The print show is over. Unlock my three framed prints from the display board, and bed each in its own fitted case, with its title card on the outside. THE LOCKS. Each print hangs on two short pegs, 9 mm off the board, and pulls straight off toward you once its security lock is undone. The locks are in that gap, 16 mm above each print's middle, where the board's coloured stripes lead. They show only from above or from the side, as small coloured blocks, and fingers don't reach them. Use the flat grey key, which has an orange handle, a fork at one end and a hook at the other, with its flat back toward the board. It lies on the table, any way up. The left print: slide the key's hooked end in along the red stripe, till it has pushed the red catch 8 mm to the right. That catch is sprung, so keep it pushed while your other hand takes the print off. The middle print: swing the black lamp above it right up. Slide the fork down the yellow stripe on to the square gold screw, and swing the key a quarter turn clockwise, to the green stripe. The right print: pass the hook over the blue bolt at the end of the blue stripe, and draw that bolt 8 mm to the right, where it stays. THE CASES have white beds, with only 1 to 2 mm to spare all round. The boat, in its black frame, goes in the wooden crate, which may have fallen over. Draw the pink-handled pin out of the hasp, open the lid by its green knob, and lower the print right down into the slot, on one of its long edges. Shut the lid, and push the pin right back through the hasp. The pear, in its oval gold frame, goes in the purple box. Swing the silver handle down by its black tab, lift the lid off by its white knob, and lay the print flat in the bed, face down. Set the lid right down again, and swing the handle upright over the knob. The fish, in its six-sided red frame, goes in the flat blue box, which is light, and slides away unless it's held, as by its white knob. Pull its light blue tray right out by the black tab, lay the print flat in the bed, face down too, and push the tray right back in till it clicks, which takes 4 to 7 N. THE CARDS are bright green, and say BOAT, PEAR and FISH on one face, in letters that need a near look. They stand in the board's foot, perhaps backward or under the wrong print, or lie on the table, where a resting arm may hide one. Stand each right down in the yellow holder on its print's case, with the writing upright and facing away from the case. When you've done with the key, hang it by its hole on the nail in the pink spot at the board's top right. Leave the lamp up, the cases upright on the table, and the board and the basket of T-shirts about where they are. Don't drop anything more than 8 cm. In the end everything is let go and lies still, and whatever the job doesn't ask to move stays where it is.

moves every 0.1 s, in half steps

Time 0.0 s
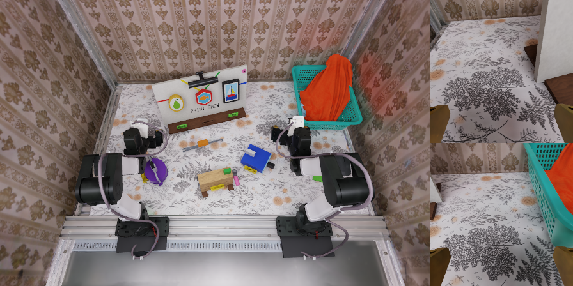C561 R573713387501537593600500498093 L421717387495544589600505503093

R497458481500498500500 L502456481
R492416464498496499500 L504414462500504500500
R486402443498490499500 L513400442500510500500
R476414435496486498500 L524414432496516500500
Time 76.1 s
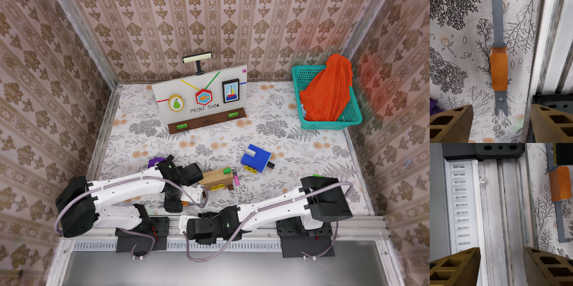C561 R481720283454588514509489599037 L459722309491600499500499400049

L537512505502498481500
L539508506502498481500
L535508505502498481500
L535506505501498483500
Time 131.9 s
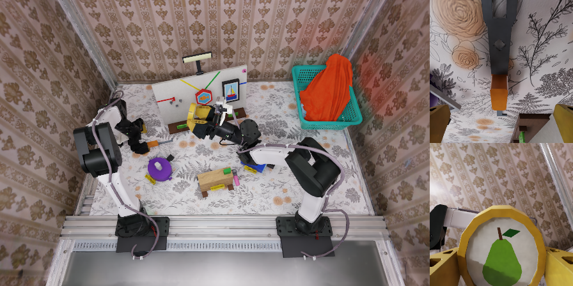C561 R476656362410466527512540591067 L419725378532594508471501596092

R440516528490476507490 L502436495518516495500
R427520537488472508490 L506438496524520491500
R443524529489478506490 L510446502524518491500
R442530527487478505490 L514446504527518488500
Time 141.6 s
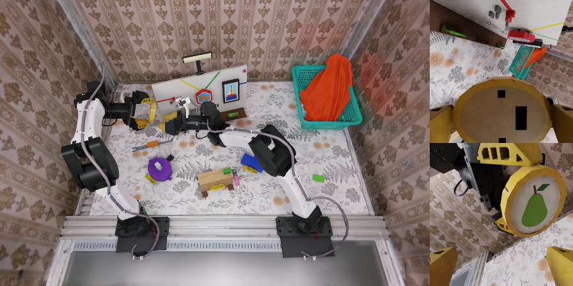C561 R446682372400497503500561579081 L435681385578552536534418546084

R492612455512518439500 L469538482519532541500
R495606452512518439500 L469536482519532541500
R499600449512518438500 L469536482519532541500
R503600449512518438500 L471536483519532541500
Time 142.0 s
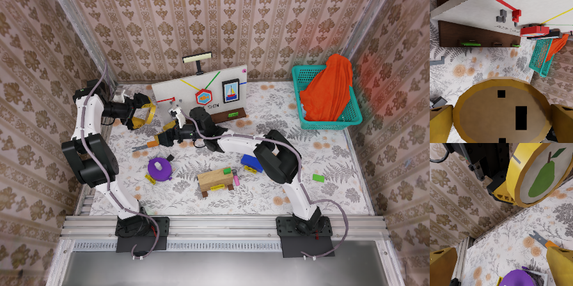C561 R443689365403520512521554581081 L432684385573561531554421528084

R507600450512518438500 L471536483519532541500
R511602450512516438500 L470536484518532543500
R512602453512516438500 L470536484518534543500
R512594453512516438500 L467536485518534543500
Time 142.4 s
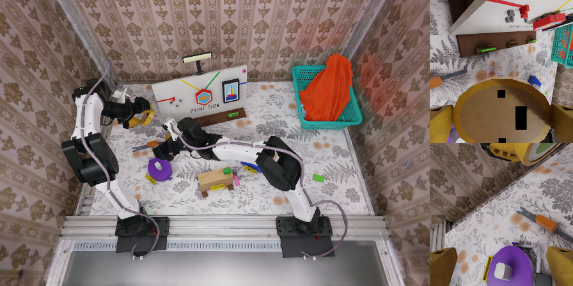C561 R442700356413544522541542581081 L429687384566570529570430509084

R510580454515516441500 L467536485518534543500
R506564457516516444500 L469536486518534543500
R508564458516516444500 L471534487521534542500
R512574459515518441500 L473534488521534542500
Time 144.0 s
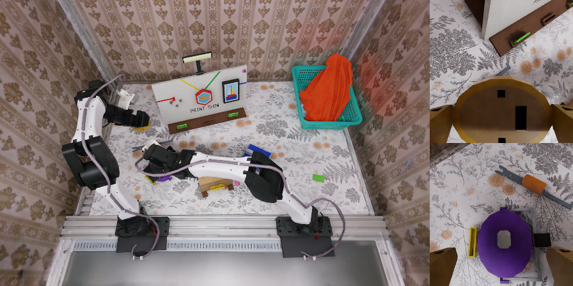C561 R439710344446572543565503576081 L422694382545585528588463470084

R506574501496500485500 L499504502
R506570501496500485500 L500504500
R506570501496500485500
R506570501496500485500
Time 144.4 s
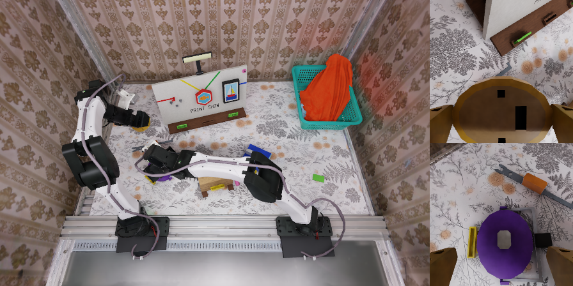C561 R439712344446573543565503576081 L421694382545585528588463470084

R508566501495500487500
R508548501498500490500
R506524501
R504506500
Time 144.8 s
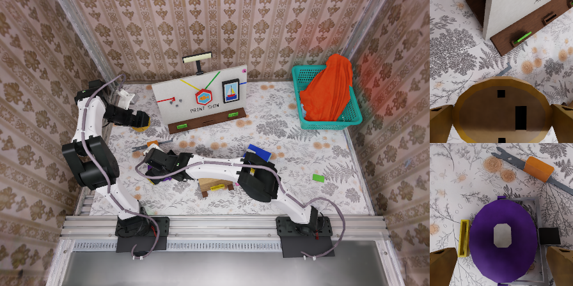C561 R439718344450576542565501576081 L421694382545585528588463470084

R504504500
R504504500
R504504500
R504504500
R504504500
hold
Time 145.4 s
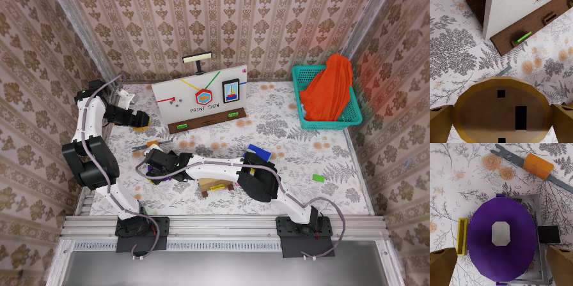C561 R440719344451576542565501576081 L421694382545585528588463470084

hold
R497494501
R497494501
R497494501
R490504507500500500473
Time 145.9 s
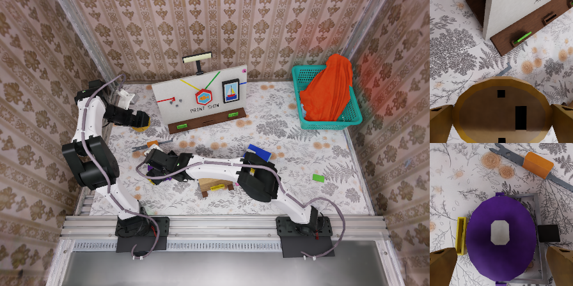C561 R440720344451576542565501576075 L421694382545585528588463470084

R484512511500500500473
R478518514499500502485
R480516511
R481516509
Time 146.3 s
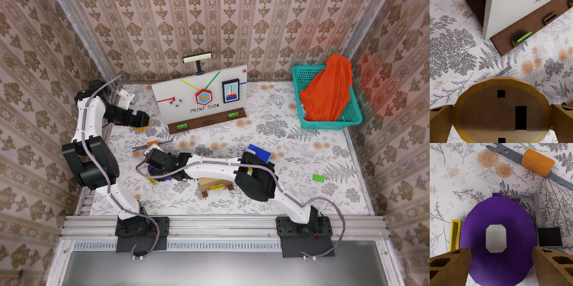C561 R439723345452577542566500575054 L421694382545585528588463470084

R477508507
R473506508
R472508509
R472510509
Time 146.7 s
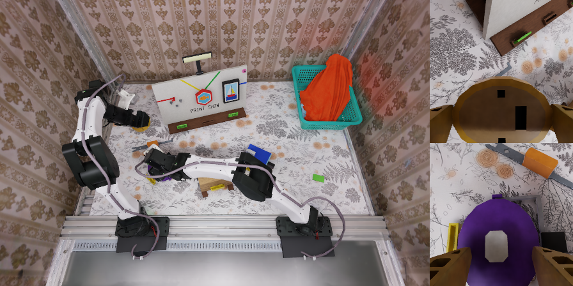C561 R438724346452577542566500575054 L421695382545585528588463470084

R474510508
R479506504
R482500501
R482496501500496504500
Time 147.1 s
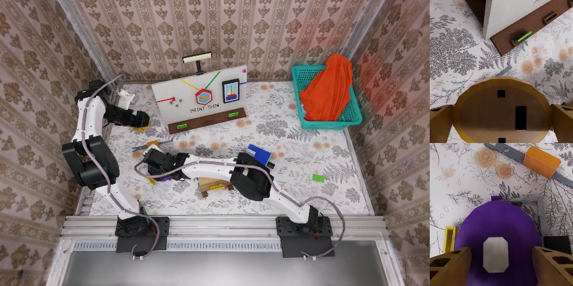C561 R437726347452577542566500575054 L421695382545585527588463470084

R482496501500496504500
R482496501500496504500
R485498500
R490500498
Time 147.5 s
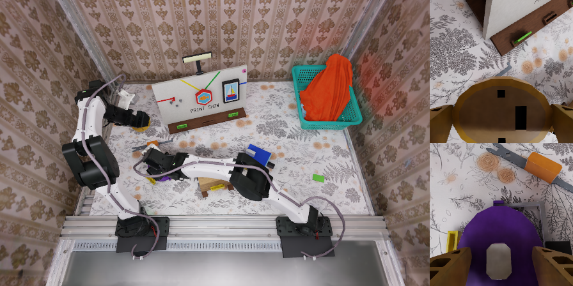C561 R436725348451576543566500575054 L421695382545585527588463470084

R495502498
R495500498
R495498498
R496498498
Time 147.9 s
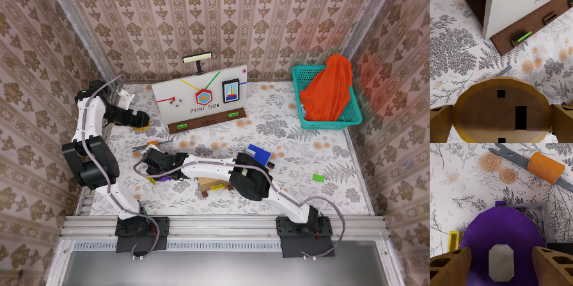C561 R435725347450576542565501576054 L421695382545585527588463470084

hold
hold
hold
hold
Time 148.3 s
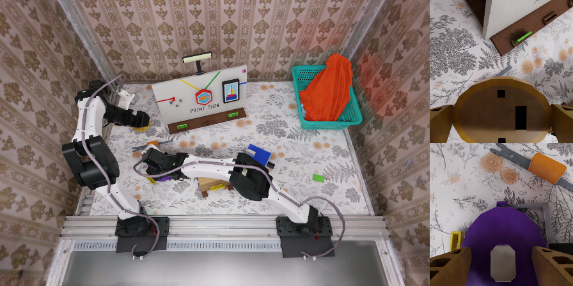C561 R435725347450576541565501576054 L421695382545585527588463470084

R500500500500500500460
R500500500500500500460
R500500500500500500474
R500500500500500500491
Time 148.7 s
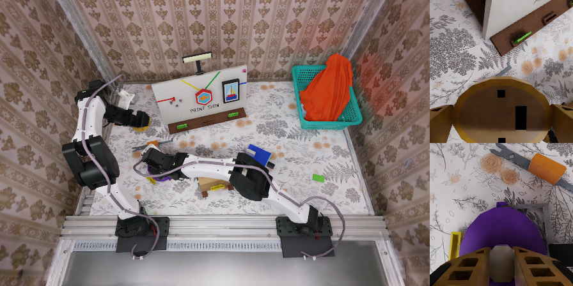C561 R435725347450576541565501576018 L421695382545585527588463470084

R500502500500500500491
R500502500500500500492
hold
hold
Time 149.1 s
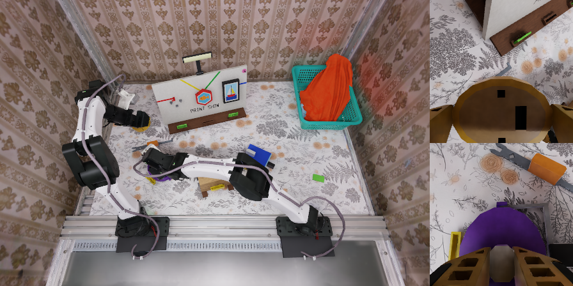C561 R435725347450576541565501576018 L421695382545585527588463470084

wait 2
R500494500
R500486500
R500478500
R502470501
R504444500
R507420499
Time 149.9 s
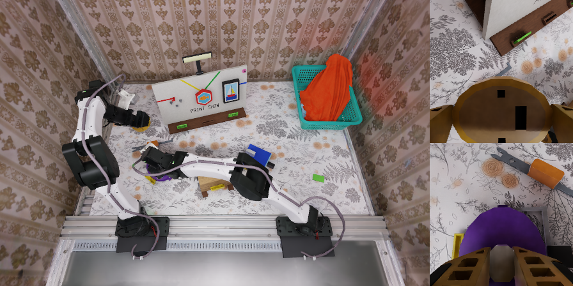C561 R434722348449575542565502576018 L421695382545585527588463470084

R536422503496498498490
R569436507493496495490
R589450507490496493490
R596442510490496498490 L511516476501508507500
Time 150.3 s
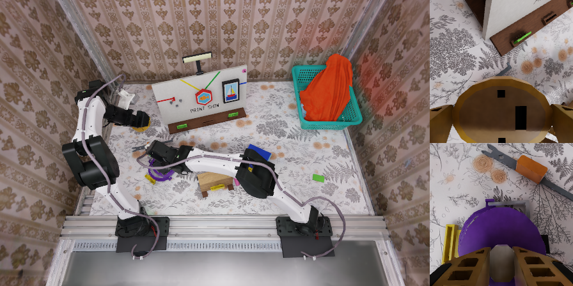C561 R442720350452579538565503576018 L422695382545585527588463470084

R591432507492496503490 L521530452502516514500
R589436502491492505490 L529538434504522521500
R581440505491490509490 L527522433512526527500
R579444509491490511490 L521512442520528533500
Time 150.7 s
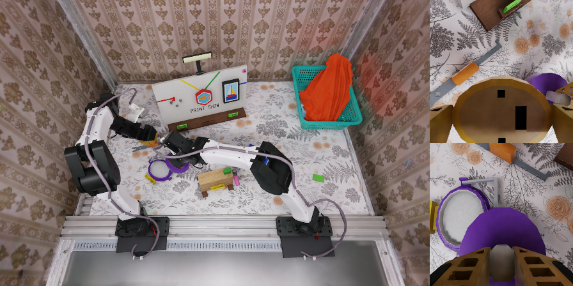C561 R456718353454582533564506576018 L428704370545588518586463464084

R577448510490488513490 L514518445520528535500
R570456509485486515490 L514526445517528536500
R565462507483484519490 L512530444517528536500
R560468503480482520490 L511530446517528536500
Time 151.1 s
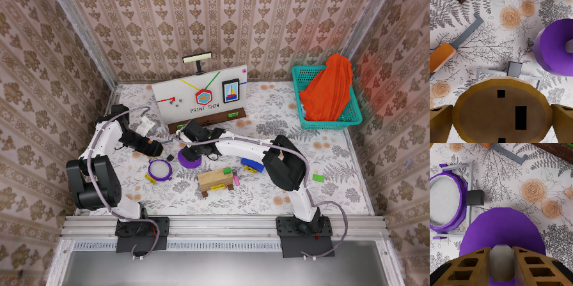C561 R469718358451584524563515576018 L434711358538592514583473452084

R524480495480482522490 L509528445518526534500
R488486488481482524490 L509528449518526534500
R462492483482482525490 L507526455517524531500
R460500478485484520490 L499516473516518527500
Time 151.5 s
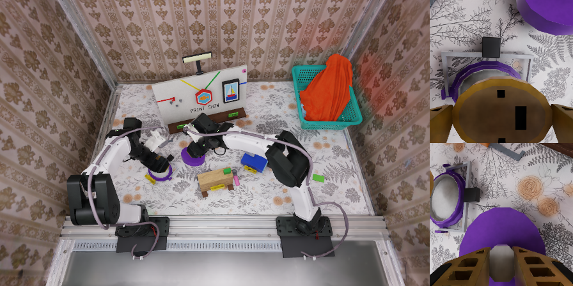C561 R470719360443581514558528577018 L439717347530595511578482440084

R471500483490488513490 L489510495516510523500
R482488486496492509490 L483506510516504518500
R485476489499494508490 L483516514513502515500
R486474492500494509490 L485522513512502512500
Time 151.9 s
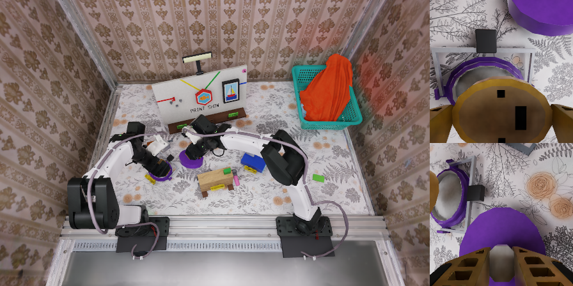C561 R469722359441580510555531577018 L439720346527596512577486438084

R489474491500494509490 L485526513512502512500
R489476491499494506490 L485518513510502511500
R491478491500496504490 L487516514510502511500
R493480495 L487514514509502510500
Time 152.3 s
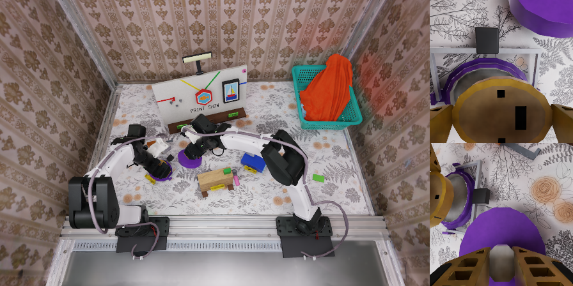C561 R468720359439579509553533578018 L439723346527595514577487438084

R500486496 L486518511508502512500
R502490496 L487520510506502511500
R502490496 L487520510506502511500
R502490496 L487518510506502511500
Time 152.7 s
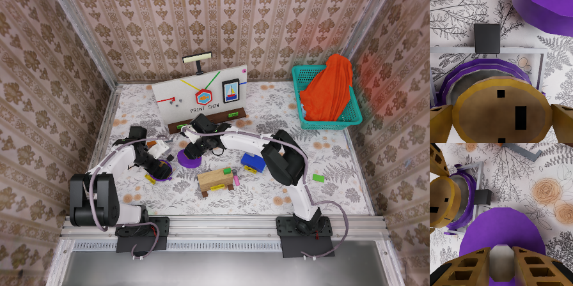C561 R467720359439579508553533578018 L439726346527595513577487438084

R502490496 L487512510509502510500
R502490496 L486506511509502510500
R502490496 L487502510507502510500
R502490496 L487500510506502511500
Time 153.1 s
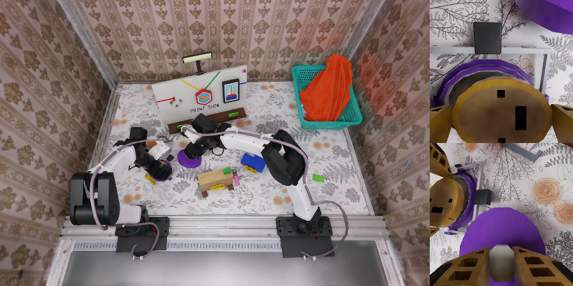C561 R468720359439579508553533578018 L439728346526595514577488438084

R501492498 L487500510506502511500
R501496498 L487500510506502511500
L490500509505502509500
L493498506504502506500
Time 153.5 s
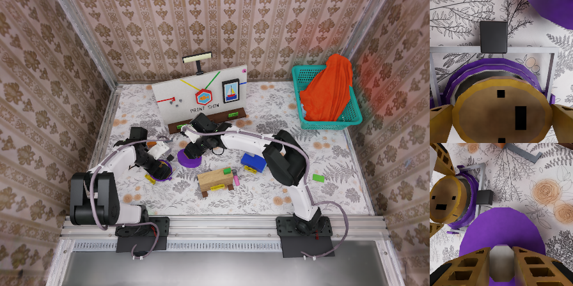C561 R468719359439579508553533578018 L437728347523596515577491437084

L497498503
hold
hold
hold
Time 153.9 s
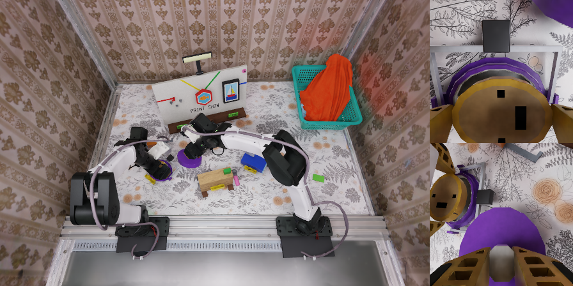C561 R468719359439579508553533578018 L437728347522596516577493437084

hold
L499498502
L498500504502502501500
L498504505
L498506505
L499510508
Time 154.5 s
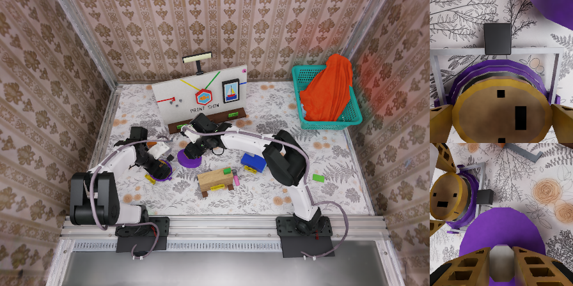C561 R468719359439579508553533578018 L437728348522596517577494436084

L499512508
L498516505502500501500
L498516504504500500500
L497516501506500501500
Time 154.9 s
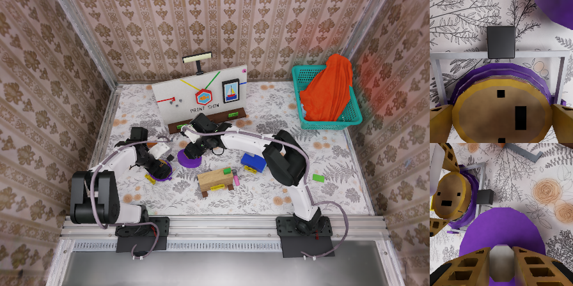C561 R468719359439579508553533578018 L437729349522596518576495436084

L497514501511498500500
L497510501513498499500
L498504505518498499500
L498500505513498499500
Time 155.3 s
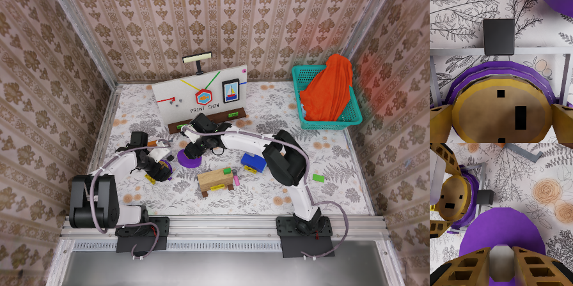C561 R468719359439579508553533578018 L437731348522595524576499435084

L498500505509498500500
L498498505
L498498505
L498498504
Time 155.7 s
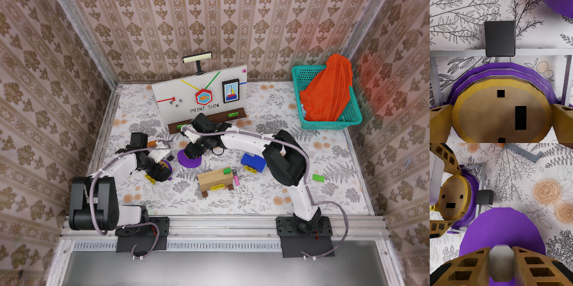C561 R468719359439579508553533578018 L437731348522594526576500435084

hold
hold
hold
hold
hold
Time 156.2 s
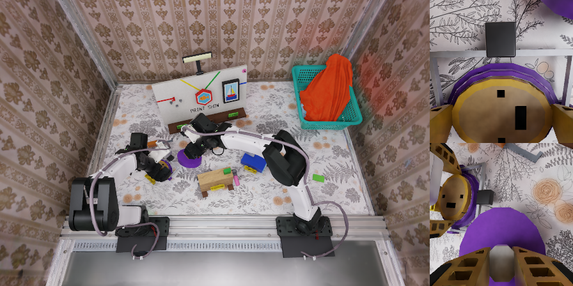C561 R468719359439579508553533578018 L437731348522594526576500435084

L499498502500500500514
L499498502500500500510
L499496502500500500508
L500496500
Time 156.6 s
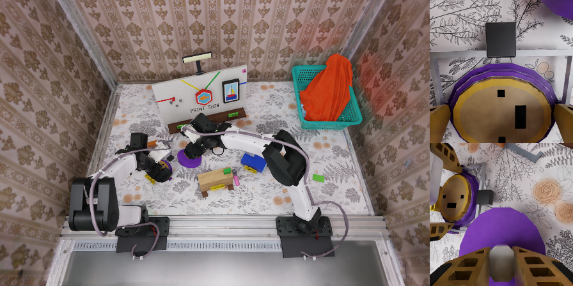C561 R468719359439579508553533578018 L437731348522594526576500435092

R517488497508504497490 L502466501
R532474492516506494490 L502436501
R547464488522508490490 L499414502
R518466479526510492490 L471430491488494492500
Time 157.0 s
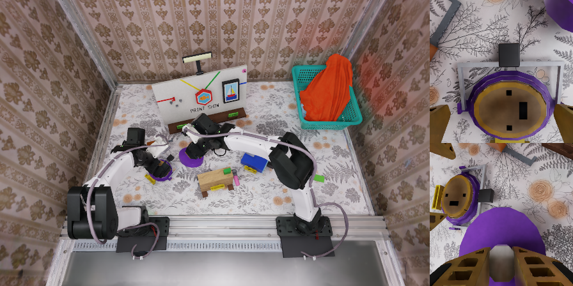C561 R470713358440578515555527579018 L436721352522592533577505436092

R484478477527514492490 L442460472475490487500
R467500476526516492490 L430486460469490482500
R450512480523518493490 L438490457467496475500
R437510494521522498490 L448488459467500470500
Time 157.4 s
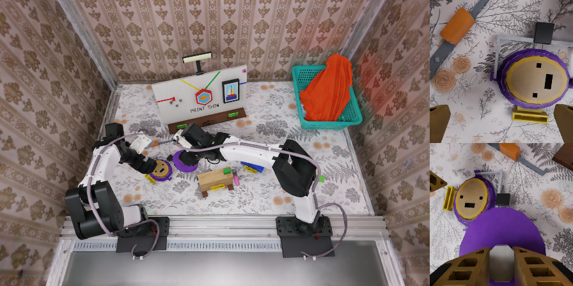C561 R464709350442578525555514582018 L422717351522594528584497446092

R431508507519524502490 L454484465473502468500
R421520511516522503490 L456480465473502466500
R422534509514522502490 L459480464472500464500
R426540509511520500490 L463478466473500462500
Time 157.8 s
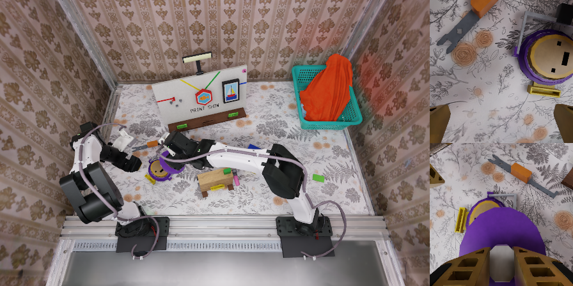C561 R451707347442574534558509581018 L408714349528594521586485452092

R424540508511520500490 L490486469479502469500
R427536507511520500490 L517490471484506473500
R436538507509518500490 L534494473486508476500
R457544507506516496490 L533494480490506478500
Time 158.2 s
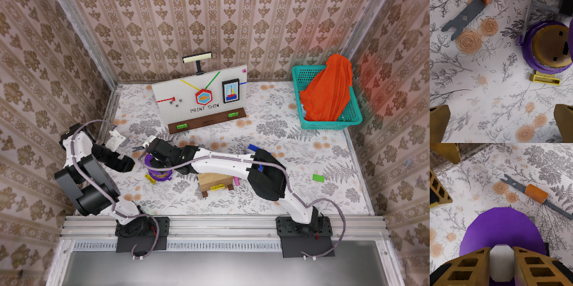C561 R437706345440569540560506580018 L405713347532593517586479452092

R484556511502516495490 L529494484491504481500
R503564517500516491490 L527494488491502481500
R512572518498514490490 L523496488490502483500
R511578516498512490490 L518496488492502488500
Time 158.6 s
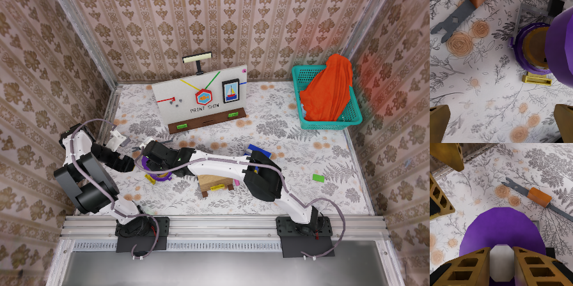C561 R435707345440569542561505579018 L407713347538591515583473452092

R509582515499512493490 L512498488495500491500
R509578515499512493490 L508498492
R509580515499510493490 L502498496
R510580513499510493490
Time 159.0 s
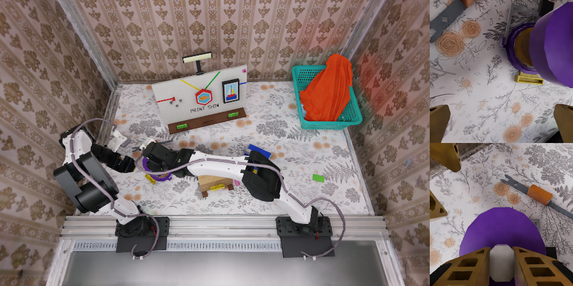C561 R435710346441569542562505579018 L408713345541590513582470452092

R510584513499510493490
R510586513499510493490
R510582513499510493490
R510576513499510493490
